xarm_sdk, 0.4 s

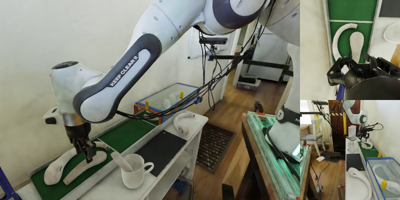R 695 277 94, 7 -1 -100, -97 25 -7, 60. Camera 318 571 514, 33 -85 -42, -93 -36 0
arm.set_servo_cartesian([695.4, 277.2, 93.7, -176.0, 0.5, -104.6])
arm.set_gripper_position(583)

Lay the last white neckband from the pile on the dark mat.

arm.set_servo_cartesian([631.3, 181.1, 127.6, -177.4, 1.4, -128.0])
arm.set_gripper_position(517)
